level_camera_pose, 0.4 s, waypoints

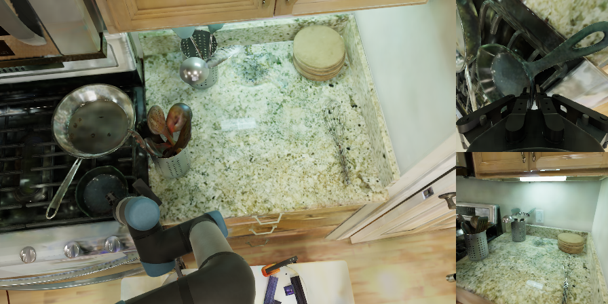R -326 1159 293, -45 86 25, 61 50 -62, 7. Camera 1227, 0 93 38, 100 0 0
R419790323455586525561550438007

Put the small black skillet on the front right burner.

R411791329455586525561550438000
